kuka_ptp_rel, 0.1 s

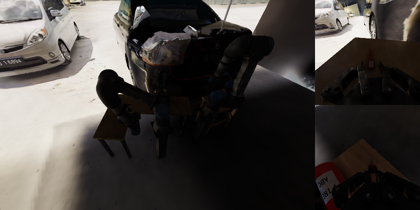R joints -123 -105 -147 -24 59 100, 115 -644 568, -35 -38 -85, -74 67 0, 13. L joints -8 -142 -145 18 28 -271, 410 521 533, 88 -12 -47, -14 -99 -2, 49. Camera -509 482 1448, 66 -24 -71, -35 -94 0

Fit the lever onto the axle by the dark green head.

R: GRIP(0.0)
L: PTP_REL {A1 -0.35, A2 -0.37, A3 0.28, A4 0.76, A5 0.02, A6 -0.75}
L: GRIP(48.8)
